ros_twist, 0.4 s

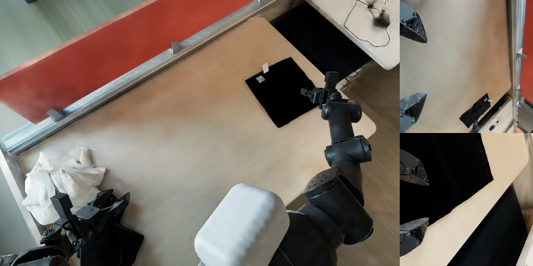R 369 -810 11, 59 -41 -69, -58 -82 -1, 56. L 414 211 241, 29 -77 -57, -66 -59 47, 81. Camera 160 47 1130, 29 -20 -94, -58 -81 0

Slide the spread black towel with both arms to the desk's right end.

right_twist: {linear: {x: -0.008, y: -0.011, z: 0.000}, angular: {x: 0.00, y: 0.00, z: 0.00}}
right_gripper: {position: 0.056}
left_twist: {linear: {x: 0.000, y: 0.000, z: 0.000}, angular: {x: 0.00, y: 0.00, z: 0.00}}
left_gripper: {position: 0.083}
